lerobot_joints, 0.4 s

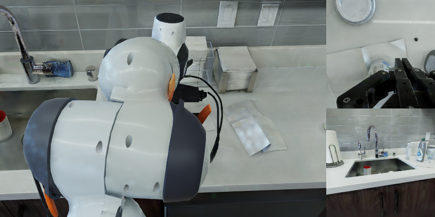R joints -14 -9 -15 -132 -1 126 -13, 438 -239 147, 3 1 -100, 28 96 2, 6. Camera -201 -6 862, 66 -23 -72, -33 -94 0
{"j1.pos": -13.6, "j2.pos": -8.5, "j3.pos": -15.2, "j4.pos": -131.6, "j5.pos": -0.6, "j6.pos": 126.0, "j7.pos": -13.0, "grip.pos": 7}

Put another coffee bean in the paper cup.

{"j1.pos": -13.8, "j2.pos": 6.5, "j3.pos": -15.4, "j4.pos": -110.5, "j5.pos": 2.2, "j6.pos": 118.1, "j7.pos": -9.9, "grip.pos": 0}
